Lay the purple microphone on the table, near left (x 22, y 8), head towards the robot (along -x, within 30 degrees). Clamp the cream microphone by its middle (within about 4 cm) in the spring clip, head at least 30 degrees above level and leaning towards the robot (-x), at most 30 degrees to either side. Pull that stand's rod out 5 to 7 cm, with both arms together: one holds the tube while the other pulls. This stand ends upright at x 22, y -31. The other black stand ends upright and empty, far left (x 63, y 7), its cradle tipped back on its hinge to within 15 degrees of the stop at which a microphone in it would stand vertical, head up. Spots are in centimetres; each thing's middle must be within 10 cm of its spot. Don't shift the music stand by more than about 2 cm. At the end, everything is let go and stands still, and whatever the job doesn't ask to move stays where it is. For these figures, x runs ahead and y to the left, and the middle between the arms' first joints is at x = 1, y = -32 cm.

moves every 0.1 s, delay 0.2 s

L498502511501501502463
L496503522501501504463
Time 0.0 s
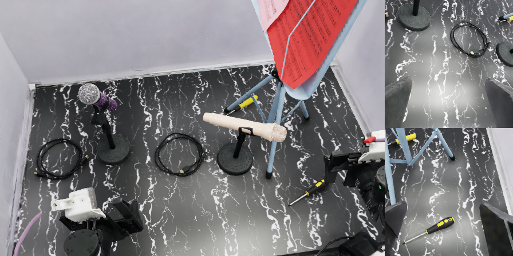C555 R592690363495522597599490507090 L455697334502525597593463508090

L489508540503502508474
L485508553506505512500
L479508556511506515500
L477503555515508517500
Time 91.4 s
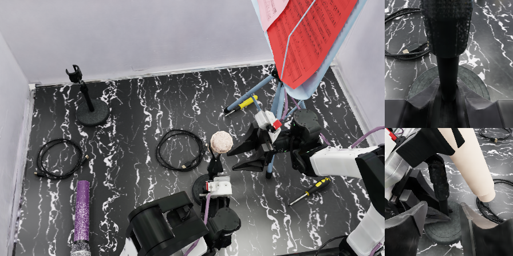C555 R525708370402502478478502598039 L513738369495510599600499505017

R479498490500488500500
R471497487501484500500
R467494487502483501500
R472492490502488501500
R476493492502493501500
R485494496502497501500
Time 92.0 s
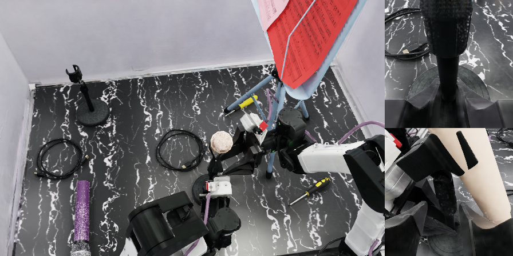C555 R516709366406503465465504594039 L513738369495510599600499505017

R491494500
R494494502502499501461
R495494502502499501461
R496494499502497501474
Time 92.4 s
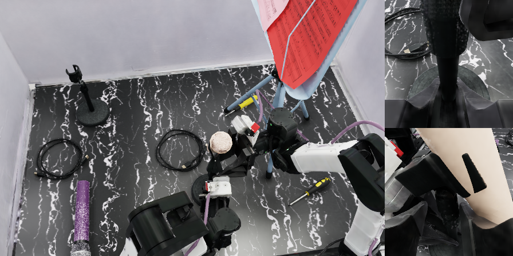C555 R513709364407503462462504593033 L512738369494510599600499506017

R496494499501497501474
R497494499501498501474
R497495499 L502500500
R498495499 L503500500
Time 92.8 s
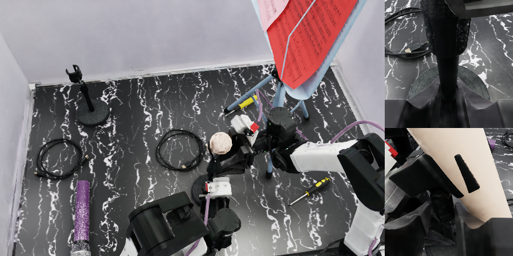C555 R512709364407503462462503593027 L512738368493510599600500507017

R499495499 L503500500
R499495499 L503500501
R498487501504499503490 L500511498497503505490
R497478502508499506490 L496521495494503510490
R496470502512499508490 L492531492491504515490
R496463503515499511490 L488540490488504520490
R496454503519499513490 L483550487485505525490
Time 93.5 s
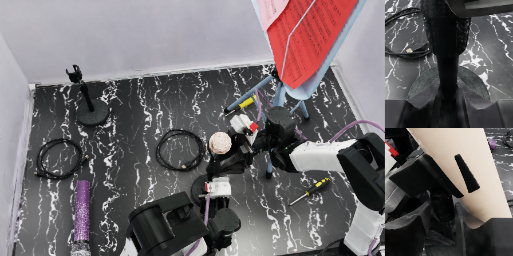C555 R512709364408503462462503592027 L512738368493510599600499507017

R496446503522499516490 L479558484482505529490
R496438503526499519490 L473567480479506534490
R495430503529499521490 L468575477476507539490
R496421502533499524490 L462583473473507543490
R496413501536498526490 L457591470470508548490
R496405501540498528490 L450598465467508553490
R497397499543498531490 L443603461464509557490
R498389498547498533490 L436609456461509561490
R499381497551498536490 L429616452457510565490
R499372495551498536490 L429616451457510565490
R500364493550498536490 L429615451457510565490
R502356492550498536490 L430615451457510565490
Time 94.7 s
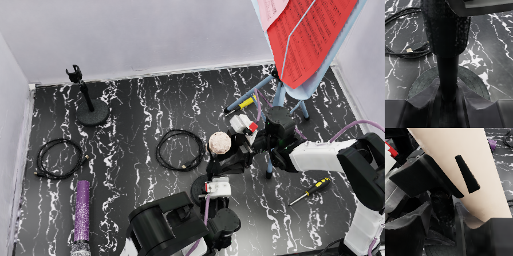C555 R512709364408503461462502592027 L512738368493510599600499507017

R504353489549499535490 L430615451457510565490
R507350487549500535490 L431615451457511565490
R508347485549501535490 L432615451457511565490
R509347483549501535490 L431615451457511565490
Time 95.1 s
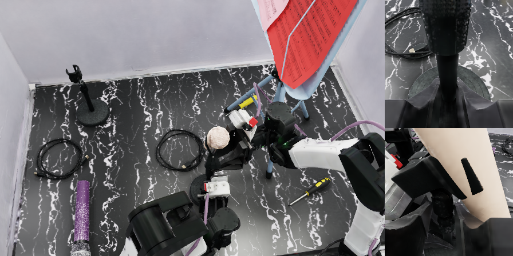C555 R511704365409502460460501591026 L511738369491510599600500509017

R510348482549501535490 L432615451457511565490
R510357483549501535490 L432615451457511565490
R510365483549501535490 L431615451457511565490
R510372483549501535490 L431615451457511565490
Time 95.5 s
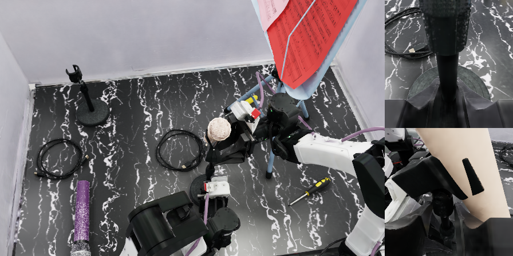C555 R511696365409502459459500591026 L511738369491510599600500509017

R510374483549501535490 L432615451457511565490
R510374483549501535490 L431615451457511565490
R510374483549501535490 L432615451457511565490
R507397488540501529490 L448597462465510554490
R504419493531501522490 L465579472473508542490
R503441495523501516490 L478557481480507531490
R501462498514502510490 L491537489488506520490
R502483498506502504490 L499519495494504509490
R503504498498502498490 L507500501501503498490
R503503498498502499514 L506502500
R503503498498502499511 L505504500
R503502498499502499510 L505504500
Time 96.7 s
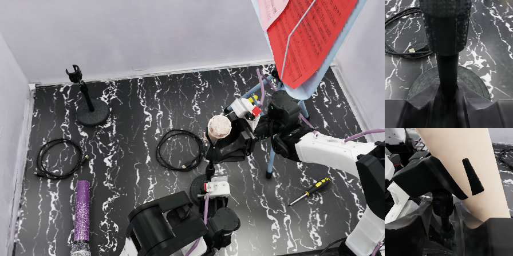C555 R511694365409502459459500591026 L511738369491510599600499509017

R502502500500503500500 L505504500
R503502502501504500500 L505504499
R503502503501504500500 L505504499
R503502503501504500500 L505504499
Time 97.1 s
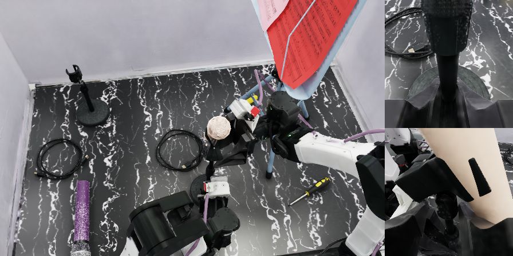C555 R510694363410502457457503590036 L511738369491509599600499509017

R503502502501503500500 L504504499
R512506507501505500500 L504503499
R520508511501506500500 L503503499
R527510513500507500500 L502503499
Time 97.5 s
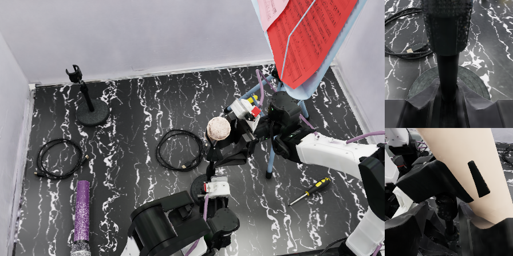C555 R511694363409502460460503591036 L511739369493509599600498508017

R531509516501507500500 L500503499
R531508515502506501500 L500503499
R530506513502505501500 L500503499
R521504508503503501500 L500503499
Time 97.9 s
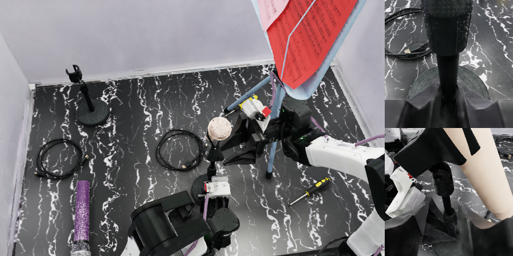C555 R518696367405503468468505595036 L512739369494509599600498506017

R512502503 L500503499
R504500500503498501500 L500503499
R503501499 L500503499
R502503499 L500503499
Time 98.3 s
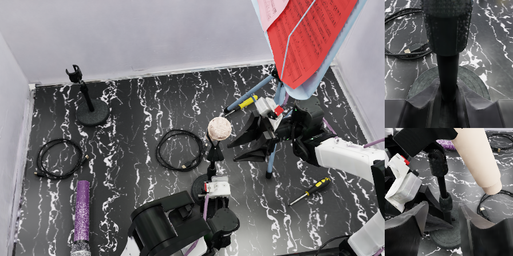C555 R524697370404503474474503596036 L512739369494509599600498506017

R502503500 L500503499
R502503500 L500503499
R502503501 L500502499
R501503502
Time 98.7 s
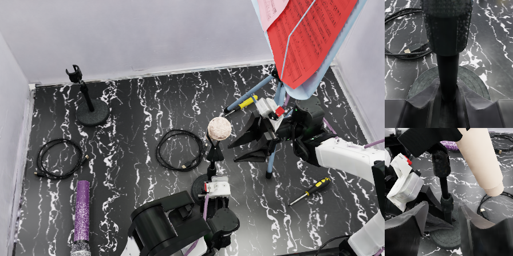C555 R524697369404503472472502596036 L512739369494509599600498506017

R501503502
R500503502
R499503502
R499502502
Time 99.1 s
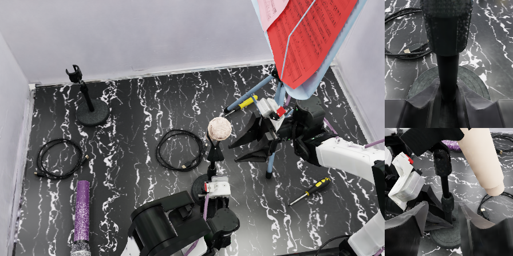C555 R525697369404503471471501596036 L512739369494509599600498506017

R499502501
hold
hold
hold
L499500500
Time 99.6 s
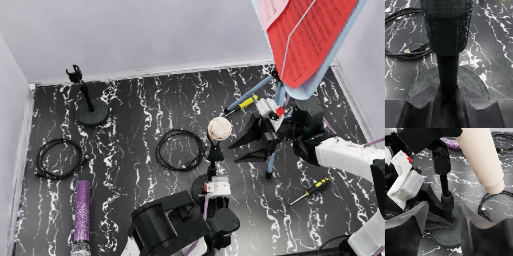C555 R525698369404503471471502596036 L512739369494509599600498506017

L500499501
L500499501500500501534
L500499501500500501534
L499498501500499500530
L496488504503496495500
L496488504503496495500
L496488504503496495500
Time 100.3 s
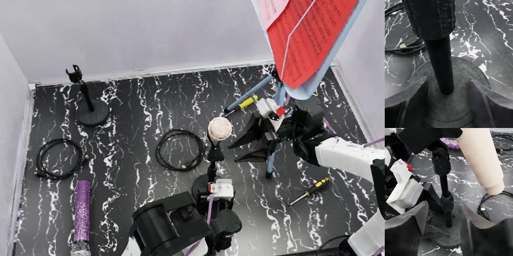C555 R525698369404503471471502596036 L513742368496512599600504503049

L496489504503496495500
L497489504503497495500
L498489503503498496500
L500485487503502496500
L502481471503507496500
L502478456502511496500
L504479449502513496500
L502485466502508497500
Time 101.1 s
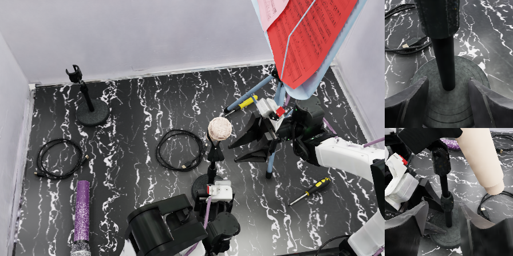C555 R525698369404503471471502596036 L513739364500512599600503499049

L498494483501503498500
L496502496
L494504499
L494504499
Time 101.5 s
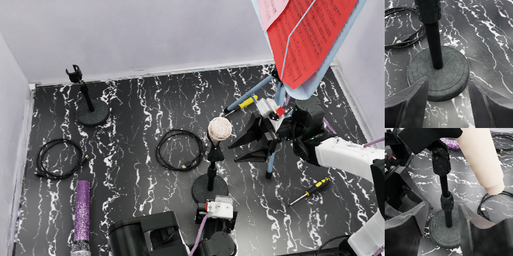C555 R525698369404503471471502596036 L516733353512510599599500488049

L494504499
L495503499
L498502499
hold
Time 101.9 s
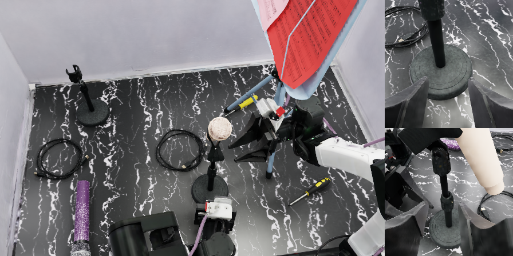C555 R525698369404503471471502596036 L515734353511510599599501489049

hold
hold
hold
hold
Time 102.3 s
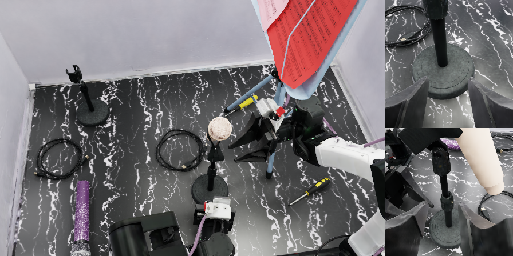C555 R525698369404503471471502596036 L514734353510510599599500490049

hold
hold
hold
hold
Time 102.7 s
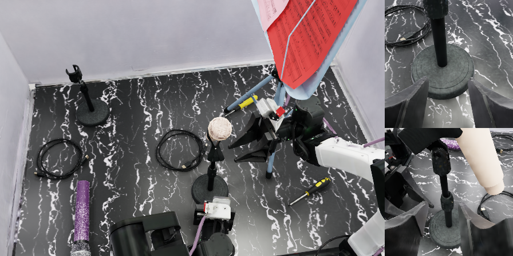C555 R525698369404503471471502596036 L514734353510510599599500490049

hold
hold
hold
hold
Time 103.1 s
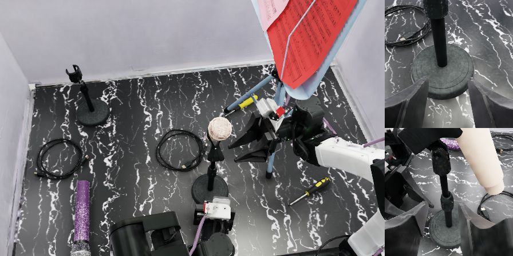C555 R525698369404503471471502596036 L514734353510510599599500490049

hold
hold
hold
hold
